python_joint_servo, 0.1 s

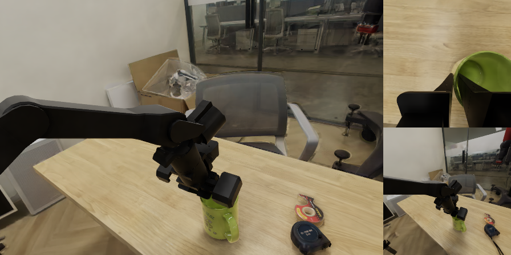R joints -13 143 117 -43 -6 -12, 551 -109 92, 37 2 -93, 0 -100 -2, 5. Camera 232 -336 479, 71 53 -47, 55 -83 -11
arm.servo_j([-0.224, 2.503, 2.037, -0.745, -0.098, -0.207])
arm.gripper.move(0.005)

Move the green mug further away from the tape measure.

arm.servo_j([-0.197, 2.457, 2.038, -0.773, -0.088, -0.179])
arm.gripper.move(0.000)
